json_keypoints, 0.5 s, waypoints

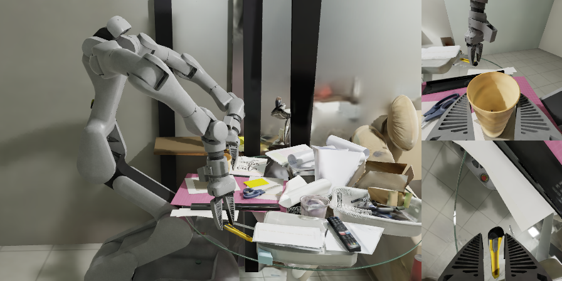R 442 -307 22, 15 -14 -98, 67 75 0, 46. L 396 21 102, -15 -86 -49, -99 17 0, 99. Camera 541 -1764 865, -10 93 -34, 99 10 0
{"right": {"points": [423.6, -290.8, 139.5, 420.2, -331.8, 22.1, 464.1, -282.6, 22.2]}, "left": {"points": [414.5, 123.7, 161.1, 337.6, 31.1, 102.3, 455.1, 10.7, 101.7]}}

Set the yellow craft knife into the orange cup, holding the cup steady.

{"right": {"points": [423.8, -289.6, 138.8, 435.8, -313.3, 21.4, 449.2, -298.4, 21.4]}, "left": {"points": [414.5, 123.7, 161.2, 357.5, 27.6, 102.3, 435.3, 14.1, 101.9]}}
